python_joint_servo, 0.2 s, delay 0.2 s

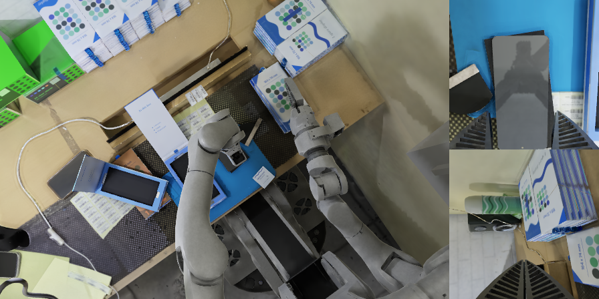R joints -102 3 -15 -128 70 28 -45, 571 -272 179, 88 -32 -35, -32 12 -94, 0. L joints -2 3 112 -48 14 -42 -58, 566 -24 39, 10 -1 -99, 3 100 -1, 79. Camera 393 86 1403, 10 -7 -99, -57 -82 0
right.servo_j([-1.782, 0.054, -0.266, -2.239, 1.225, 0.492, -0.780])
right.gripper.move(0.000)
left.servo_j([-0.038, 0.048, 1.950, -0.838, 0.248, -0.729, -1.016])
left.gripper.move(0.079)

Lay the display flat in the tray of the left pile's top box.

left.servo_j([-0.017, 0.016, 1.949, -0.793, 0.265, -0.720, -1.012])
left.gripper.move(0.080)
